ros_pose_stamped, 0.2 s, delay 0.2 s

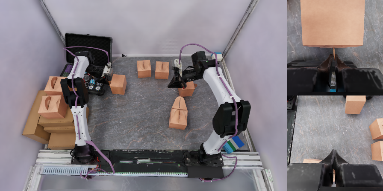R 334 -120 231, 0 89 -45, 100 -2 -3, 0. L 454 252 78, -7 -69 -72, -99 11 -1, 4. Camera -139 -8 952, 50 3 -87, 2 -100 -2
right_pose: {position: {x: 0.3335, y: -0.1196, z: 0.2309}, orientation: {x: -0.614, y: -0.589, z: -0.365, w: 0.378}}
right_gripper: {position: 0.0000}
left_pose: {position: {x: 0.4543, y: 0.2522, z: 0.0782}, orientation: {x: 0.617, y: -0.692, z: 0.252, w: 0.277}}
left_gripper: {position: 0.0040}

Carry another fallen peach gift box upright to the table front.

right_pose: {position: {x: 0.3335, y: -0.1195, z: 0.2311}, orientation: {x: -0.614, y: -0.589, z: -0.365, w: 0.379}}
left_pose: {position: {x: 0.4474, y: 0.2456, z: 0.0850}, orientation: {x: 0.613, y: -0.692, z: 0.246, w: 0.290}}
left_gripper: {position: 0.0000}
